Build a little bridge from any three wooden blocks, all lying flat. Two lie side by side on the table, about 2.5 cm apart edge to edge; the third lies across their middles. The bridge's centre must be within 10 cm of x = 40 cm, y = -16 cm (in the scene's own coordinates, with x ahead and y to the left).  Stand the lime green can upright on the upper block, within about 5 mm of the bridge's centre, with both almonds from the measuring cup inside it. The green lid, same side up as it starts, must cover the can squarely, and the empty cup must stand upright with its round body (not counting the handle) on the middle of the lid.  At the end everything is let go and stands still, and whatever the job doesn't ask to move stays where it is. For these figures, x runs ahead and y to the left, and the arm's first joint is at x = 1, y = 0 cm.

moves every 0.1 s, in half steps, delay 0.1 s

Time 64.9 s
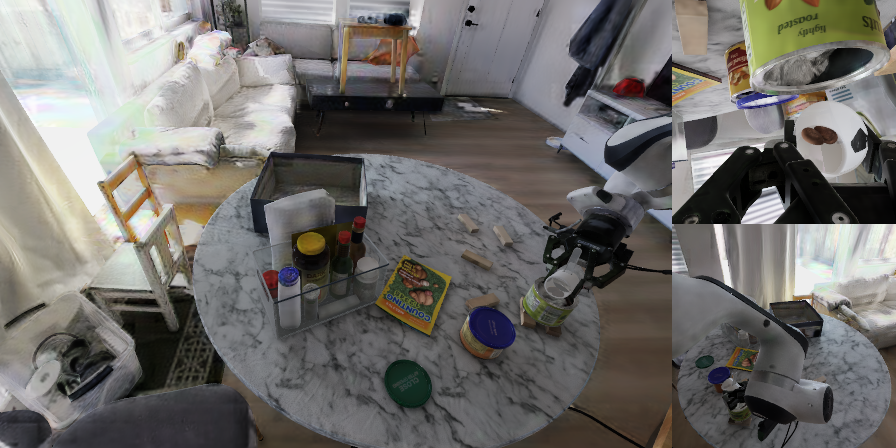C539 R616620353435547441560484421046e664507305

R504488505479498527490
R504488505479498527490
R506488505479498529490
R506488505479498529490
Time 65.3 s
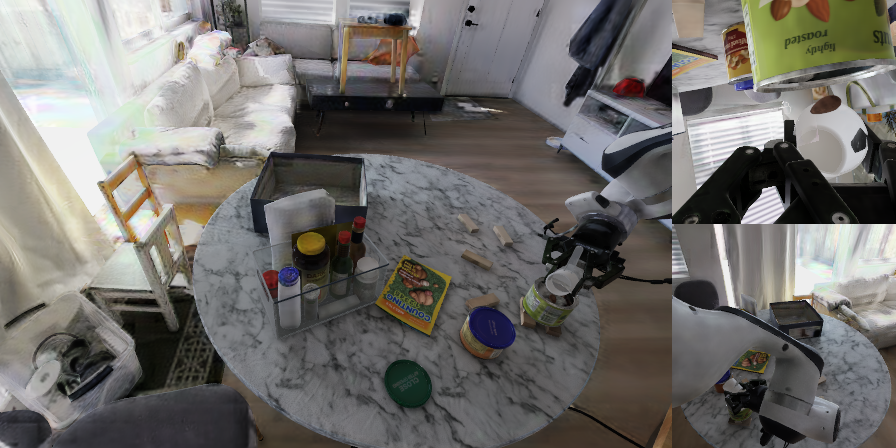C539 R617619354430533437562485423046e669516310

R506488505477496530490
R506488505477496528490
R504488505480496525490
R504490505482498524490
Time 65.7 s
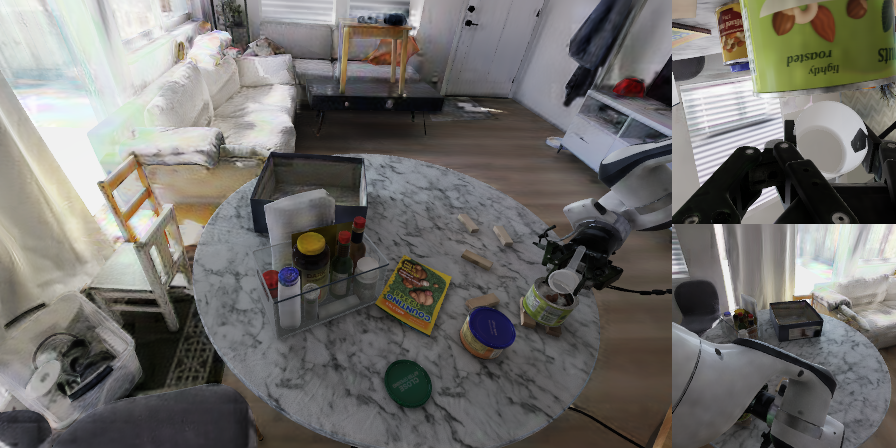C539 R618619354426517435564486424046e673525314

R504488505485498519490
R503486503487498514490
R502484501492496509490
R500482500493496506490
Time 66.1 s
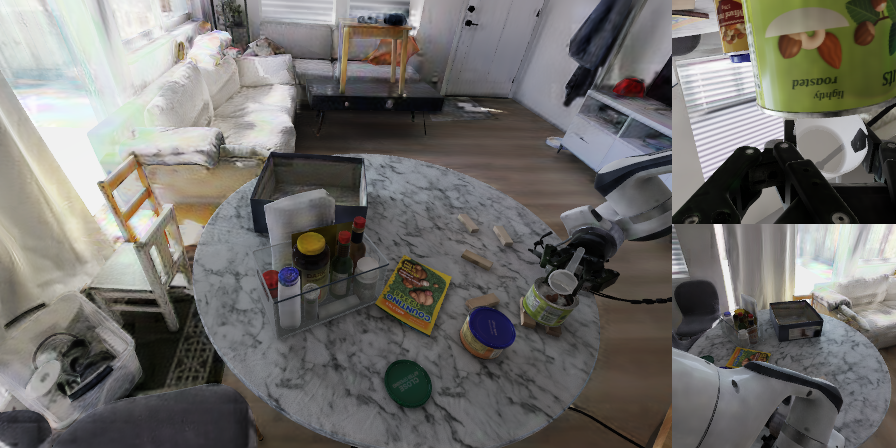C539 R618620355425507434565487425046e675532317

R499480498495496504490
R499480496494496502490
R499484496
R499492496
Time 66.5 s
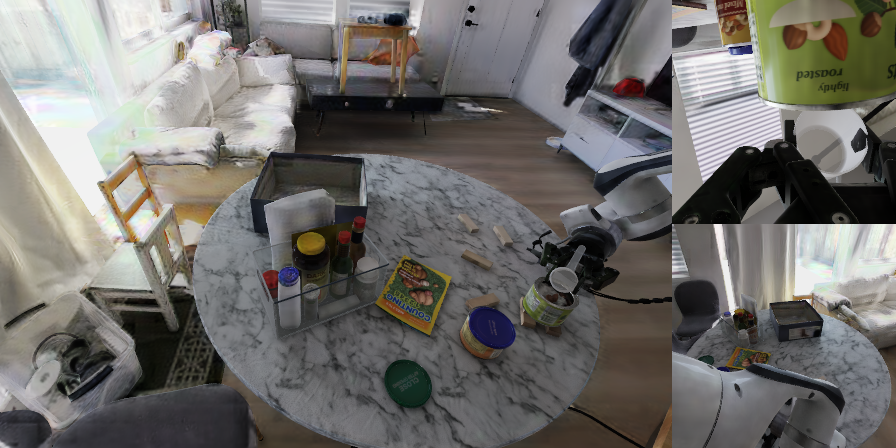C539 R618618355426505433566488426046e675534317

R501496498
hold
hold
hold
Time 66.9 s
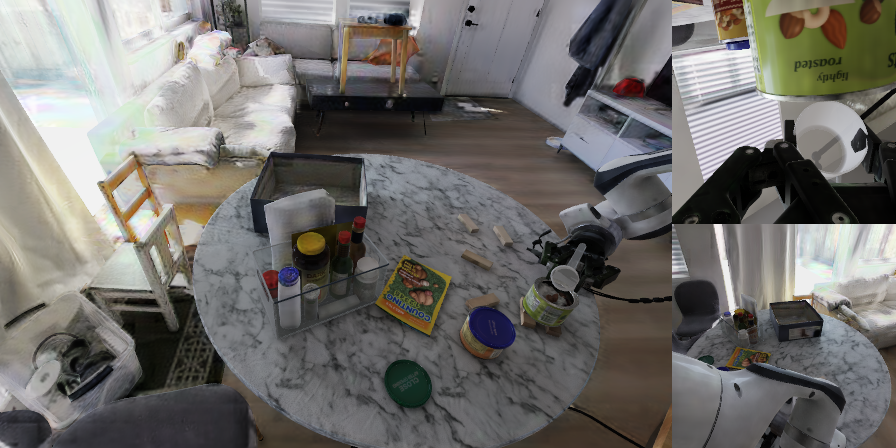C539 R618617355426504433566487426046e675534317

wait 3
R499502498503500495490
R500500500504502491490
R501498502507504475490
R502494506512506461490
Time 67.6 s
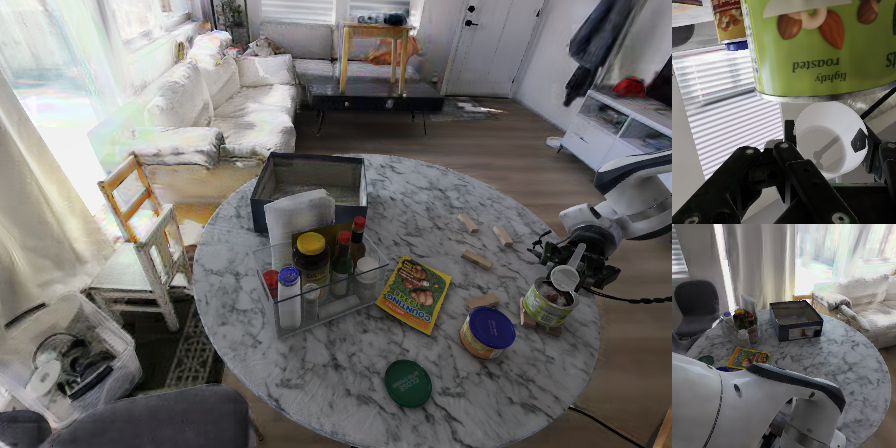C539 R618618355426504433566485426046e675533317

R503486503517508443490
R506480498520508432490
R507478494521508423490
R507478490521510421490
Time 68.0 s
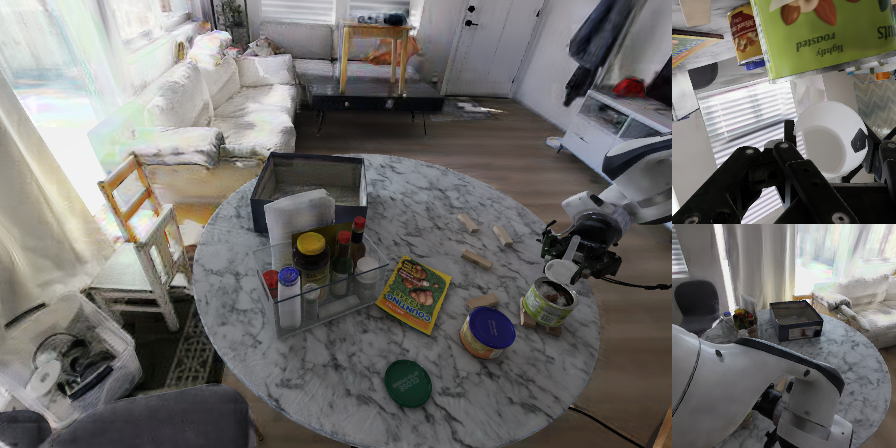C539 R618617360425524438557475422046e672523313

R510484491523510420490
R515490494523510420490
R520498505523510420490
R526504517521512421490
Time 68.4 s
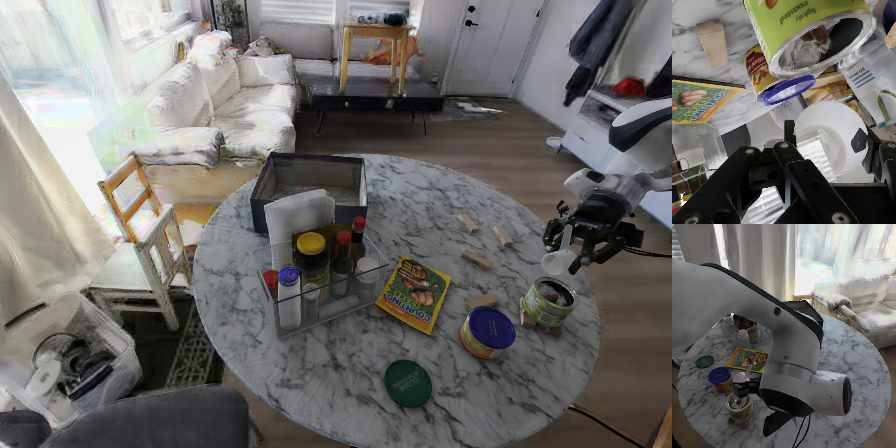C539 R618614362437554444542463417046e662506305

R527506530521512423490
R530508537522512425490
R529508544522512425490
R530508547522512427490
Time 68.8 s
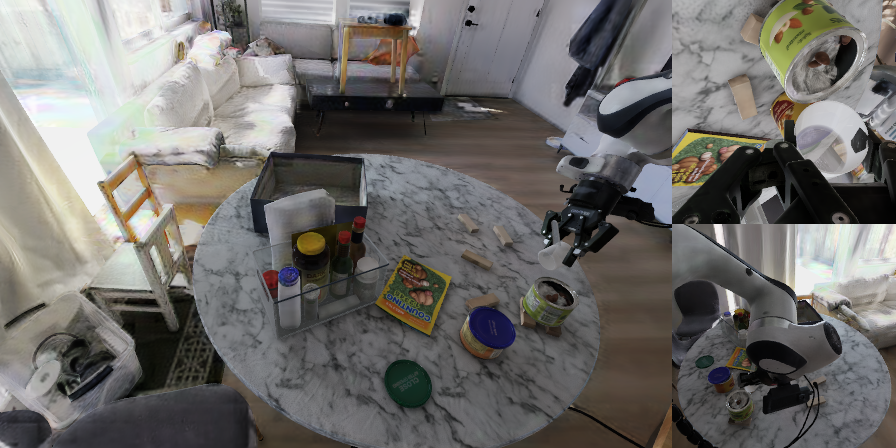C539 R620615368460578452522458412046e653499299

R529506550522512427490
R528504554522512427490
R527506557523512429490
R526510559523512429490
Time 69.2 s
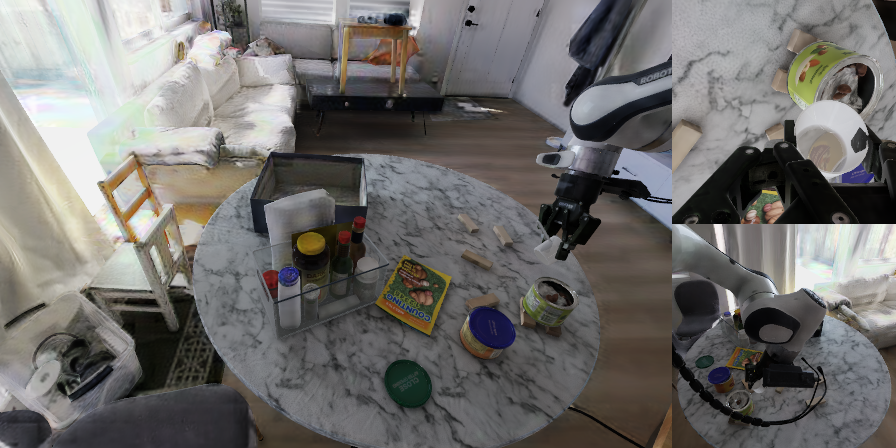C539 R623617375489591461501461408046e646497298

R523528556523512429490
R518548555522512431490
R515572552522512431490
R515586550522512431490
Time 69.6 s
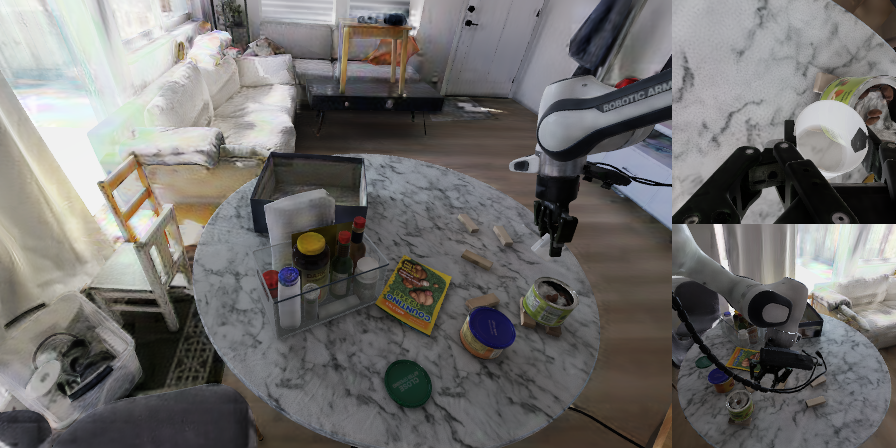C539 R626620380521592469482472406046e638500300

R513592550520510432490
R512592549520510434490
R513582544516508441490
R512572540515506450490
